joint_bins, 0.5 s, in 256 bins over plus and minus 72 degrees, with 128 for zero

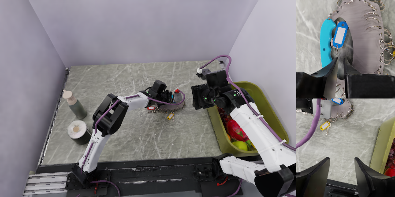R joints 16 64 67 -53 2 4, 267 -228 234, 63 15 -77, 22 -98 -1, 45. L joints -42 135 96 -5 15 44, 423 -111 21, 33 -67 -67, -92 -9 -37, 12. Camera -141 19 881, 57 -2 -82, -6 -100 -2

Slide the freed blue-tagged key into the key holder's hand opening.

128 128 128 128 128 128 139 137 113 132 97 141 109 73
